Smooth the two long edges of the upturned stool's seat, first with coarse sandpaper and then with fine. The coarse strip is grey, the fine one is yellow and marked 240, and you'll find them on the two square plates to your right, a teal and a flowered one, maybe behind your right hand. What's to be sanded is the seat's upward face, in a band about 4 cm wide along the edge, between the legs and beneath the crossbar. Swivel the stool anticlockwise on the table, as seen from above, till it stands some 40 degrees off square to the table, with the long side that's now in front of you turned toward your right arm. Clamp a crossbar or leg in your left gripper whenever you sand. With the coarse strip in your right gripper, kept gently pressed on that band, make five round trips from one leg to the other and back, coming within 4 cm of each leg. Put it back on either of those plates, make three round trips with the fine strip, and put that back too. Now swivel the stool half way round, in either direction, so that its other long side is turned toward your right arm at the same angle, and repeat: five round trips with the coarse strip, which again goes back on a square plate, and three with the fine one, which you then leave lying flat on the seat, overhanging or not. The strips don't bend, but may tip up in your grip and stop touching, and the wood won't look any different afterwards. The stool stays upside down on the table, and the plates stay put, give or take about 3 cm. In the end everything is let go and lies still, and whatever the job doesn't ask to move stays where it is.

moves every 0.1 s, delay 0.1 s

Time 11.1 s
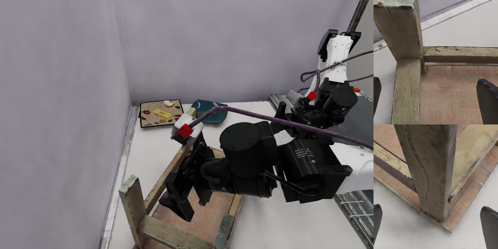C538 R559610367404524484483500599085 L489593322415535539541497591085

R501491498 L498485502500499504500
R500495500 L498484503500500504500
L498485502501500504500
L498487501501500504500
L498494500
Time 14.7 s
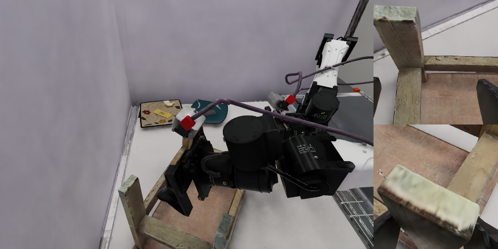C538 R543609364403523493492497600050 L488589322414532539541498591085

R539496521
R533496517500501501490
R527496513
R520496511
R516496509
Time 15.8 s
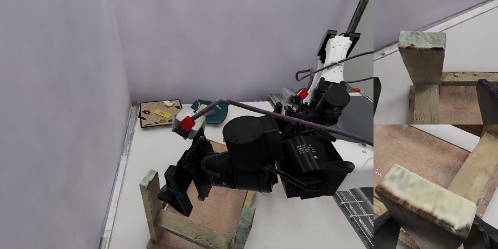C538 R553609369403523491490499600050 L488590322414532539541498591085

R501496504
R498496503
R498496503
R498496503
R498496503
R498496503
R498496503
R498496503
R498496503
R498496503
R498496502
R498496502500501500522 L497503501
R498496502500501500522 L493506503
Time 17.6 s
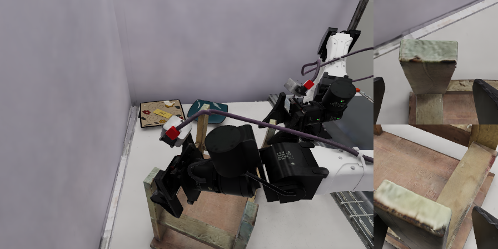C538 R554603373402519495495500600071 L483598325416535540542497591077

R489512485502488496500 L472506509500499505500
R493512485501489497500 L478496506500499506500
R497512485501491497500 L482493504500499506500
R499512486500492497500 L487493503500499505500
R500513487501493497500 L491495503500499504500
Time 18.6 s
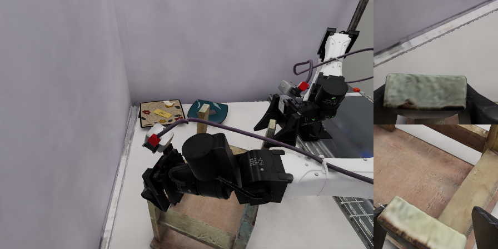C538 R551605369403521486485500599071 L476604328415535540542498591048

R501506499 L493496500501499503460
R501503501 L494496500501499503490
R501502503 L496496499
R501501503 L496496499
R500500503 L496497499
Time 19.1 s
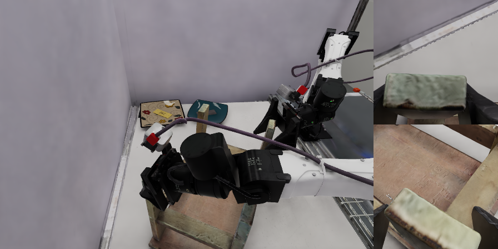C538 R551607368404523483483499599071 L475604329415534540542498591048

R500499502 L497497499
R500498502 L498497499
R500498502 L498497499
R500499502 L499497499
R500499502 L499497499
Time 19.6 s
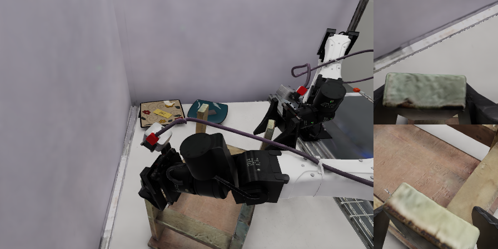C538 R551607368404523484483499599071 L474604329415533540542499591048

R500499502 L499497499
R500498501 L499497499
R500498501 L499497499
R500498501 L499497499
R500498501 L500497499
R500498501 L500497499
R500498501 L501497500
R500498501 L501498500
R500497502500495501500 L500495495501495501490
R499497503500488501500 L499492489501491503490
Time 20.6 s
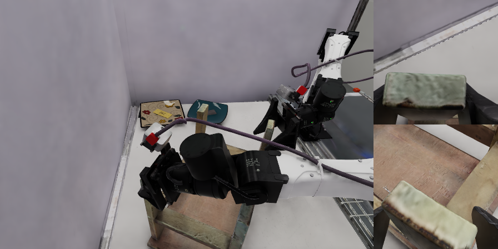C538 R551607369404523484483499599071 L474604329415533540542499591048

R498497506500480501500 L503489479501485504490
R497496505499473501500 L510487470501479504490
R496495503499468501500 L522488463501474501490
R495496505500466501500 L531489454501469499490
R494497506500466502500 L540491451500467496490
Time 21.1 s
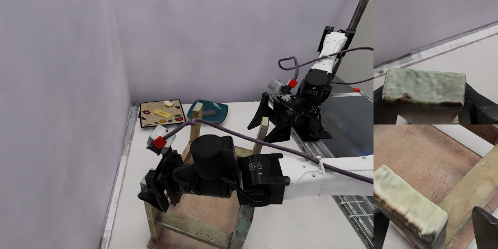C538 R549607376409524466465500594071 L474604327408526529530499595048

R494498505500466502500 L545492450500466495490
R493499504499466502500 L548493453499467495490
R493499503499466502500 L551494455499467495490
R492499502499466502500 L554494457499467495490
R491500502499467503500 L556495459499467495490
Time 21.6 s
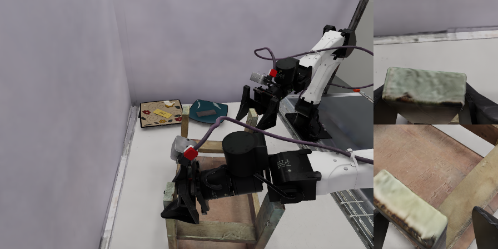C538 R543606385423524441439502579071 L486604315404528500499498600049

R488501500500467502500 L559495461499466495490
R485499499499468503500 L562496462499466495490
R483494498499468503500 L565497464498466495490
R484494499499469503500 L567497466498466495490
R484496498499469501500 L569498469497466495490
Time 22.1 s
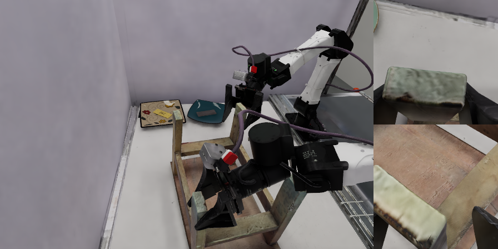C538 R535609391444524421419503559071 L502604308409530471469498595049

R484499498499470500500 L571498471497466495490
R483500497499472500500 L570497475497468495490
R482501497498474499500 L570497479496470495490
R484501496499478500500 L561497483496475495490
R485500496499482500500 L554497487496480496490
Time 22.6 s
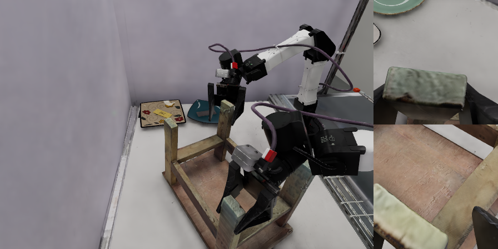C538 R526607392467524409406503535071 L519604305423531445441498581049

R489499497499488501500 L541496491496488496490
R491497497499492502500 L531495494496493496490
R494498498499495502500 L525495495496496495490
R495499499499496501500 L522495494496498495490
R495499499498497501500 L521495494497498495490
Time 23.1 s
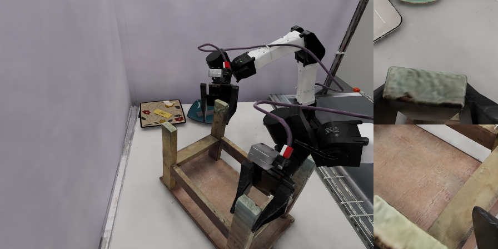C538 R522607391475524406403501526071 L526604305429530436433497574049

R496500499498497500500 L520495494497499495490
R496500499498497500500 L520495494497499495490
R496500499498497500500 L519495494497499495490
R496500499 L518495494497499495490
R496500500 L515496494496499495490
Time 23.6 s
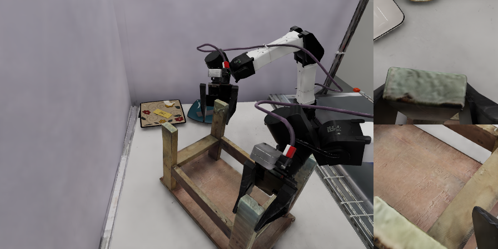C538 R522607391478522405403502523071 L527604306430531436432497573049

R496500501 L511496494496499496490
R497500501 L506496494496499497490
R497500501 L503496494497499498490
R497500501 L502496494497499499490
R498500501 L501496495497499499490
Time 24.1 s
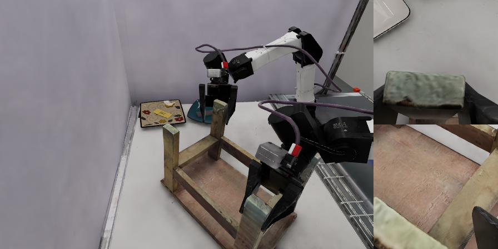C538 R522607391479522405402503522071 L530603306430533436432499574048

R498500501 L501496496497500499490
R498500501 L501496497497500499490
R498500501 L501496497
L501497497
L501497497
L501497497
L501497497
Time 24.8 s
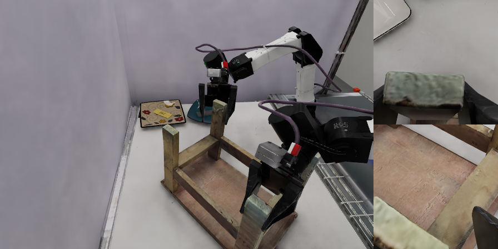C538 R521607391478522405403501522071 L530603306430532436433501574048

L500497497
L500498497
L500498498
L500498498
L501499498
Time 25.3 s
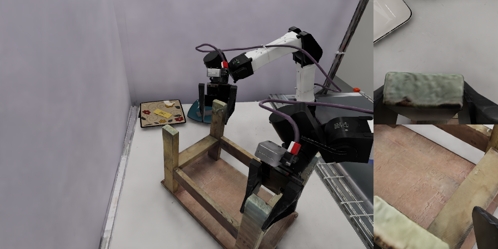C538 R521607391478522405403501523071 L530603306430532436433502574048

L501499498
L501499498
L500499498
L500499498
L500499498
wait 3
R506499508500500501500 L501500499
R510499517500500502500 L501501500500500500490
R518500539501505501507
R526501560502511499507
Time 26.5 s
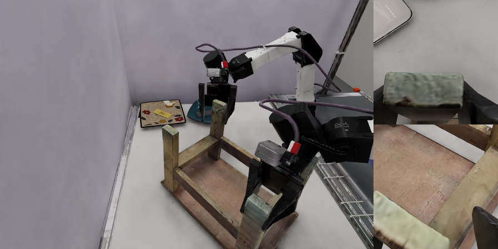C538 R521607393478522405403501523072 L530603305430532436433502574048

R531499569502521497507 L501502500
R535496564503526496500 L500503500
R536500552502527497500 L500503500
R530503547502527499500 L500503501
R519515552502527500500 L499503501
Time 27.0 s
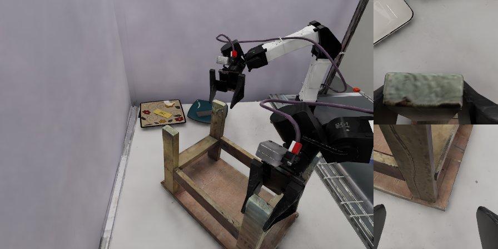C538 R531608420450527418415503553079 L531603305430532436433502574048

R510525557501527500500 L499502501
R502535560501527500493 L499502501
R498541561501526500493 L499502501
R495541562501526501490 L499502501
R492539563502525502495 L499502501
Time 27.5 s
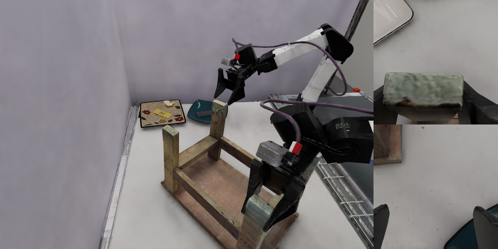C538 R534620446424531443441504581072 L531603305430532436433502574048

R492540560502524502493 L499502501
R492539556502522502495 L499502501
R494530544502517503494 L499502501
R494522535502514504500 L499502501
R496512520502508505500 L499502501
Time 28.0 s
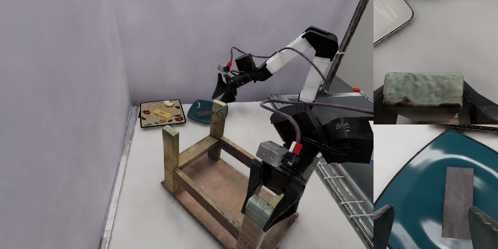C538 R532636471411535471470503595064 L531603305430532436433502574048

R497507508501504505500
R499503499500500504500
R500501494500498503500
R502501491499498502500
R502501490499497502500
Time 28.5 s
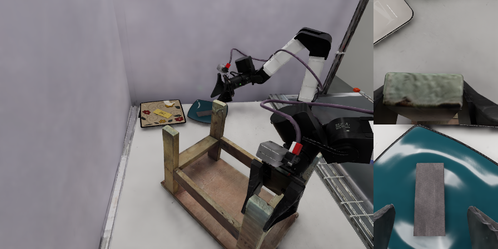C538 R530638478408532478477500597063 L531603305430532436433502574048

R503502489499497501500
R503503489499497501500
R503503490499497500500
R502501492
R500498494
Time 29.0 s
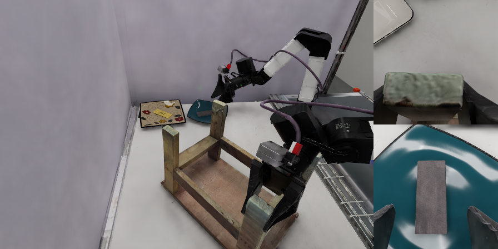C538 R531639477408532478477500597063 L531603305430532436433502574048

R500498494
R500498495
R500499495
R500499497
R500499498
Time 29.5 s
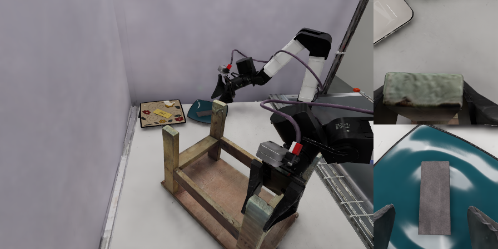C538 R531639476408531476475501597063 L531603305430532436433502574048

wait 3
R494504499
R489509498
R477522497
R468535498500502500500
R466537502500504500500
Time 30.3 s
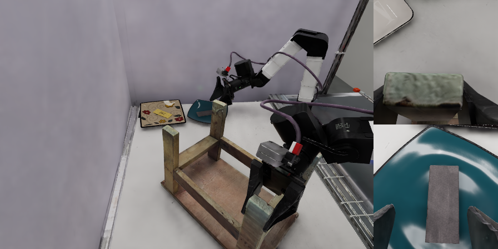C538 R529643473409532473472502596063 L531603305430532436433502574048

R467527507502505503500
R473512512504505506500
R480509513503505505500
R487510511502505502500
R491511509501504500500
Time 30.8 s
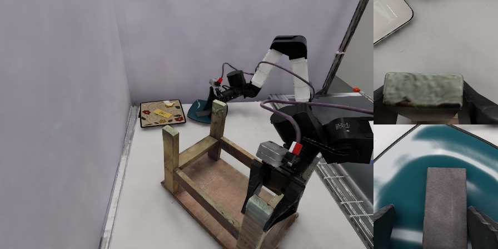C538 R522653471409531473472501596063 L531603305430532436433502574048

R492505508501504500500
R493502507500503499500
R494502507500503498500
R494502507500503498500
R494502508500504498500
R494502508500504498500
R494502508500503498500
R494502507500503498500
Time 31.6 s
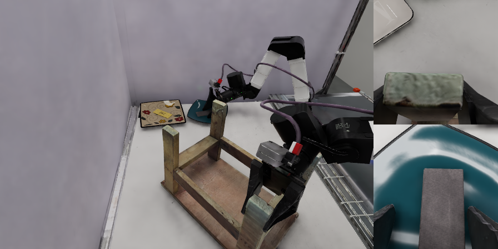C538 R521654472408530474473500596063 L531603305430532436433502574048

R495502506500503499500
R498503504
R500504502
R500504501
hold
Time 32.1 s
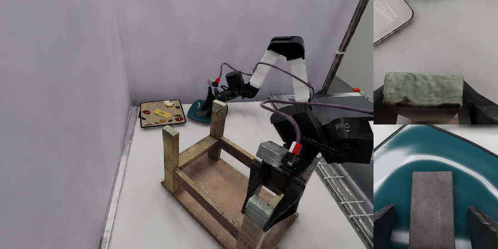C538 R520654474408531477476500597063 L531603305430532436433502574048

hold
R501502500
R501502499
R501502499
R501502499
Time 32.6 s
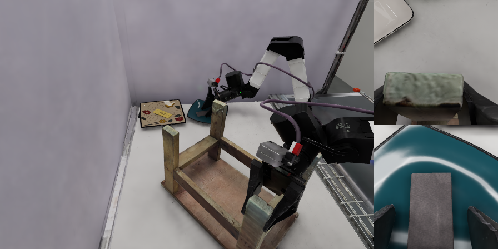C538 R519654474407530477476500597063 L531603305430532436433502574048

R502502499
R502502499
R502502499
R502502499
R502500499500500499491
R502498499500500499491
R502498499500500499460
R502498499500500499460
